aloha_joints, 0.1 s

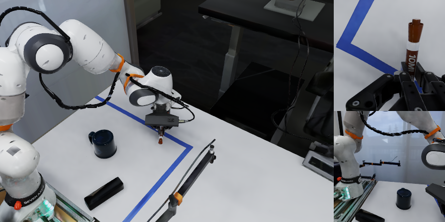R joints 3 26 -23 -123 20 146 -66, 538 -193 87, 2 2 -100, -52 85 1, 17. Camera -149 -704 1045, 59 41 -70, 57 -82 0
[0.057, 0.450, -0.401, -2.144, 0.347, 2.552, -1.156, 0.19]

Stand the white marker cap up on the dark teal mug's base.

[0.245, 0.416, -0.536, -2.083, 0.082, 2.289, -0.867, 0.00]
